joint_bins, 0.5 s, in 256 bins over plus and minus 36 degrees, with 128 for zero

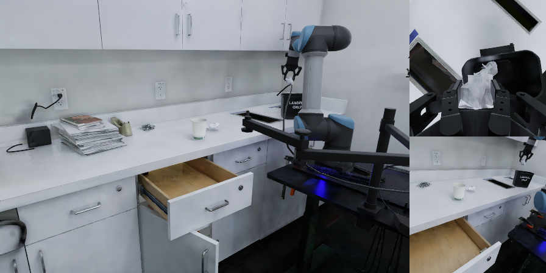R joints -227 -77 80 -106 -87 3, 545 -371 275, 19 -13 -97, -76 -65 -6, 41. Camera -559 1314 457, 73 -62 -30, -64 -76 1

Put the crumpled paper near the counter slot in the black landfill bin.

118 161 154 108 102 89 4
